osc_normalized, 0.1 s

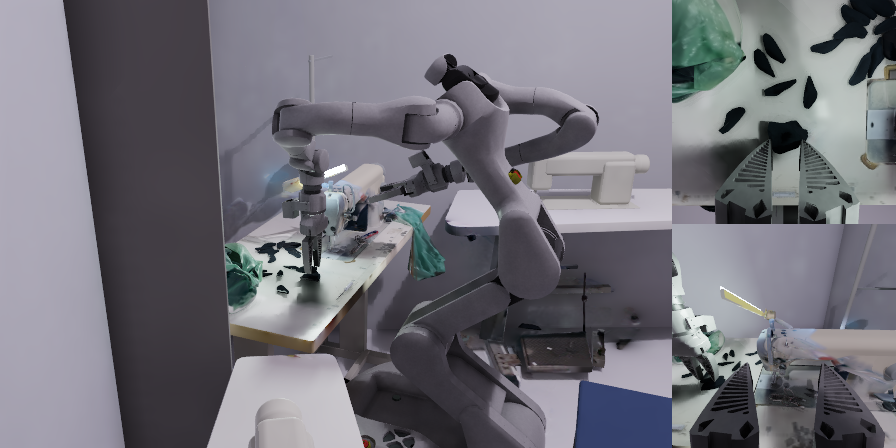R 282 -259 210, 93 1 -37, 2 -100 1, 119. L 398 20 48, 0 0 -100, -6 -100 0, 49. Camera -327 1667 840, 34 -87 -34, -93 -37 0

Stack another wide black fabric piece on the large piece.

[0.000, 0.000, 0.000, 0.000, 0.000, 0.000, -0.98, -0.018, -0.007, -0.026, 0.000, 0.003, -0.032, 0.21]
